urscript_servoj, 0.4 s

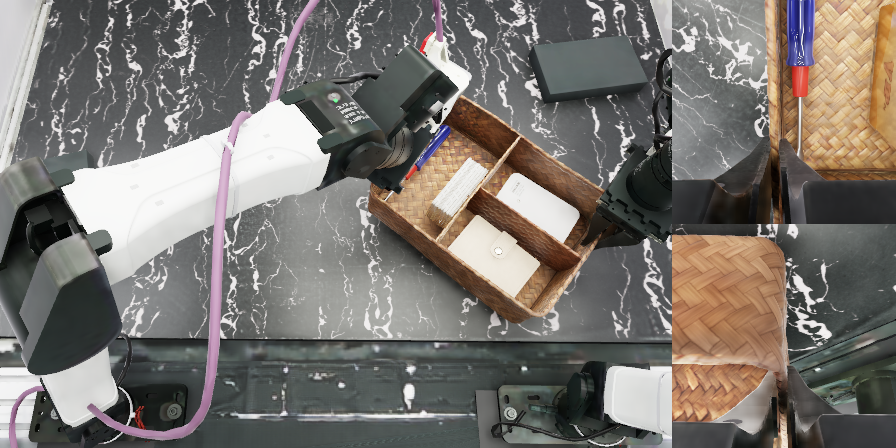R joints -11 82 62 -69 -3 28, 210 -321 108, 2 3 -100, -63 -78 -4, 4. L joints -54 113 95 -37 -11 -10, 307 -65 115, 47 -34 -82, -63 -77 -4, 4. Camera -4 -1 700, 36 1 -93, 0 -100 -1
servoj([-0.1925, 1.4330, 1.0759, -1.2067, -0.0567, 0.4835]) # right
rq_move(243) # right
servoj([-0.9438, 1.9729, 1.6507, -0.6507, -0.1924, -0.1701]) # left
rq_move(244) # left

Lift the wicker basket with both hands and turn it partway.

servoj([0.0301, 1.2586, 0.9041, -1.2149, -0.0535, 1.0339]) # right
rq_move(255) # right
servoj([-0.7891, 2.0341, 1.6994, -0.6355, 0.0866, 0.2259]) # left
rq_move(255) # left
